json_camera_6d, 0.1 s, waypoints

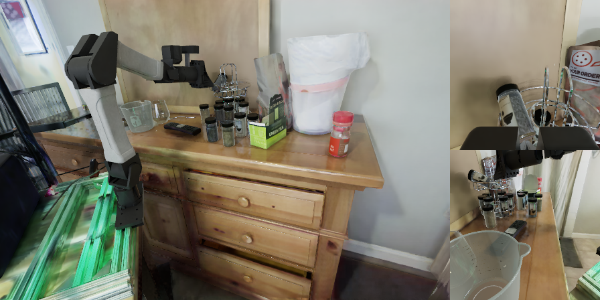R -58 -271 916, 72 -23 65, 69 28 -67, 0. Camera 360, -9 -88 -46
{"arm": {"position": [-0.058, -0.271, 0.916], "rotation": [0.031, -0.931, -0.363, 0.691, 0.282, -0.665], "gripper": 0.000}}

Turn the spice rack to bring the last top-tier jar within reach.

{"arm": {"position": [-0.058, -0.254, 0.917], "rotation": [0.045, -0.942, -0.331, 0.678, 0.272, -0.682], "gripper": 0.000}}
